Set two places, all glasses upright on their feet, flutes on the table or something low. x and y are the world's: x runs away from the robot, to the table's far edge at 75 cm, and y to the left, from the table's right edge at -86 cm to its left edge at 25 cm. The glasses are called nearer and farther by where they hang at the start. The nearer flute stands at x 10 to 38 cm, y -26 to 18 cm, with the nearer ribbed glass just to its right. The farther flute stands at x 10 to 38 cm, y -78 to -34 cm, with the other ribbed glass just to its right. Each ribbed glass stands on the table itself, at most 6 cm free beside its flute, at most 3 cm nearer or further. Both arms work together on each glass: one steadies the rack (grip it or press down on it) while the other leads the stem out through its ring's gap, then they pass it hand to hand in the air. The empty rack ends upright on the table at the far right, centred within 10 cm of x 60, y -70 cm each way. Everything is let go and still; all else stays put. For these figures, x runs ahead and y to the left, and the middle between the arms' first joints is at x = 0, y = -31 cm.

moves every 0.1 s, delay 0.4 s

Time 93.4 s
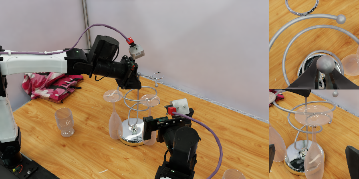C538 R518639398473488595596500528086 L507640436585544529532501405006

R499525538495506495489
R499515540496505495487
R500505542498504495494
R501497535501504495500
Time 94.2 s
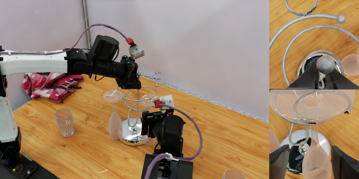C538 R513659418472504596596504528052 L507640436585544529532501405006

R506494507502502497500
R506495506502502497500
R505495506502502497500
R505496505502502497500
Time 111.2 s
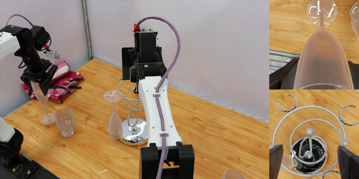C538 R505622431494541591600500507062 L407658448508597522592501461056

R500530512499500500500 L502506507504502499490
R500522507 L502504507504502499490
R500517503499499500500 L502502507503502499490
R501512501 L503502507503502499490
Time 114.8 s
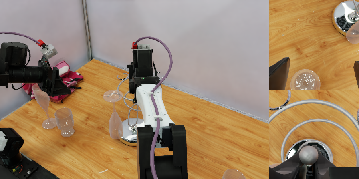C538 R503640440493545589600501508006 L442640434584530545549490413079

L528477476514516476509
L520482481510512482507
L515489485507510487500
L510491489504507491500
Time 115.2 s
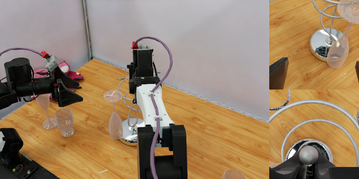C538 R503640440493545589600501508006 L454641428596504528529496404086

L507492493502504494500
L506491494501503495500
L505491495501503496500
L504493497501502497500
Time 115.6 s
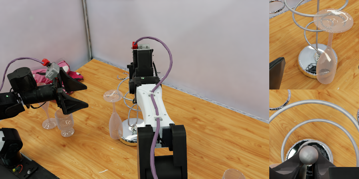C538 R503640440493545589600501508006 L458642424598492519519500402092

L504494497501502497500
L503495497
L503495497
L503496497
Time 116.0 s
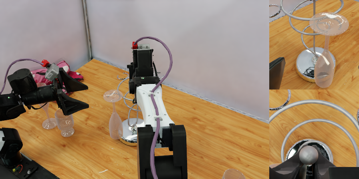C538 R503640440493545589600501508006 L459641423598490518518500402092

L502496498
L501498499
hold
hold
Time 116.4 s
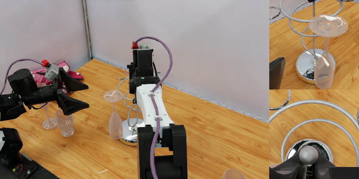C538 R503640440493545589600501508006 L459640423598489517517501401092

hold
hold
hold
L503501503501498499496
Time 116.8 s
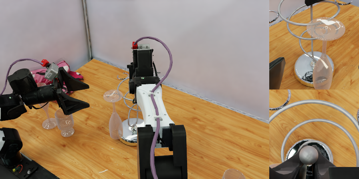C538 R503640440493545589600501508006 L460639422598487516516501401092

L506500504502497497500
L514507506503497497486
L519512507503496498488
L526518509503496499481
L529520509503495500488
L532517510503495501482
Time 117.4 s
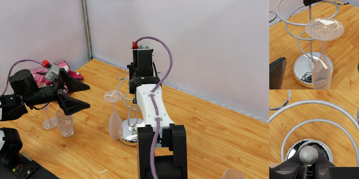C538 R503640440493545589600501508006 L461641421598487514514501401086

L534514510503495501489
L535506510504496501487
L538496511505496500493
L534483511506497497495
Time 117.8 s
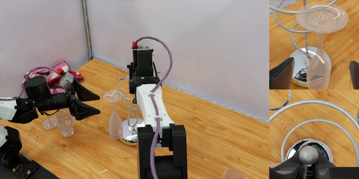C538 R503640440493545589600501508006 L471654422599496514513498401065

L528478510506497495500
L518478508505497495500
L512480507505497495500
L509480507505497495500
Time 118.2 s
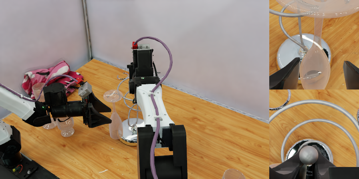C538 R503640440493545589600501508006 L481664422599505513513497401052

L507480507504497495500
L507481507504498495500
L507481507504498495500
L507481507504498496500
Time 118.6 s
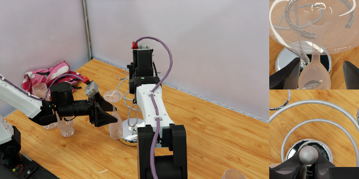C538 R503640440493545589600501508006 L484663422599504514514497401052

L506483506504498496500
L503489504503498498500
L501496502
hold
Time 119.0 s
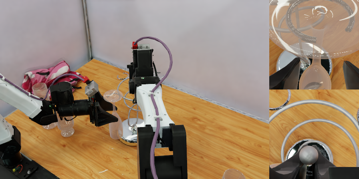C538 R503640440493545589600501508006 L485661423599502514514498401052

hold
hold
hold
hold
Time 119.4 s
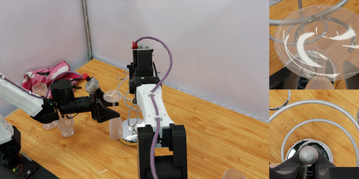C538 R503640440493545589600501508006 L486658424599500516516501401052

hold
hold
hold
hold
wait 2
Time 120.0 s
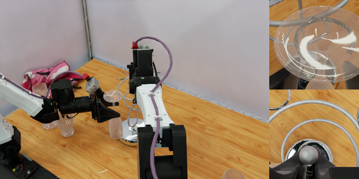C538 R503640440493545589600501508006 L486659424599500516516501401052

hold
hold
hold
hold
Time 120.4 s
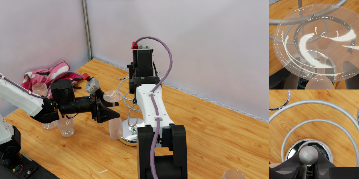C538 R503640440493545589600501508006 L486659424599501516516501401052

L500500500500500499460
L500500500500500499460
L500500500500500499460
L500500500500500499486
L500500500500500500491
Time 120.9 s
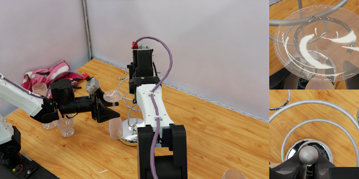C538 R503640440493545589600501508006 L486658424599501516516501401041

L500500500500500499491
L500500500500500499491
L499500499500500500491
L498501499499500501491
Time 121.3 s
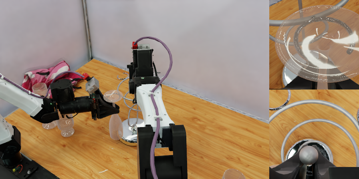C538 R503640440493545589600501507006 L486658424599501516516501401010

L498500498
L497497497
L495495496
L493493495
L490495495
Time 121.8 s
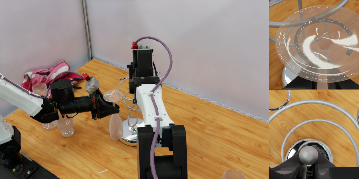C538 R503640440493545589600501507006 L486658424599500516516501401010

L488500494
L485506493499499503491
L482512493498498505491
L478518491498498507491
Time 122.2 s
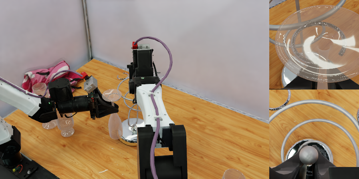C538 R503640440493545589600501507006 L485655423599499515515501401010

L475520490498498507491
L473519488498498507491
L473519488498499508491
L478514490498499508491
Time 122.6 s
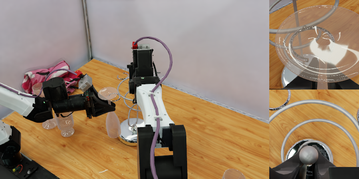C538 R503640440493545589600501507006 L481652420599497515515501401010

L483510494498499508491
L487509496498499508491
L490507497498499508491
R500498500501500500495 L492500498498499507491
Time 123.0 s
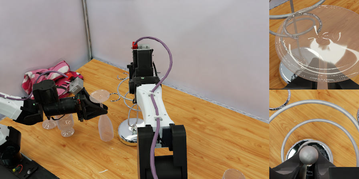C538 R503640440493545589600501507006 L474651416599496515515501401010

R500496500 L493492498499499505491
R500492499 L494485499499499503491
R500488497500500500495 L494483499
R500480497 L495485499
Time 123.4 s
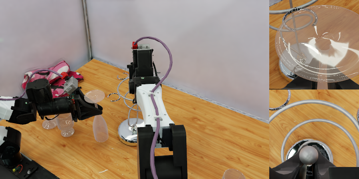C538 R503640440493545589600501507006 L471651414599500515515501401010

R499472497 L495486499500499502491
R498466500502498501495 L496489499
R496459502505496503495 L496490499500499501491
R501458504508496504495 L498494500
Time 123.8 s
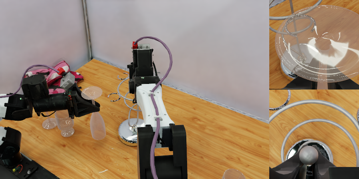C538 R504640439495546589600500506006 L469644413599499515515501401010

R505456505511496506495 L499495501
R519456505513497506495 L499497502
R529457505515498506495 L499498502
R541456504515499505495 L499498502
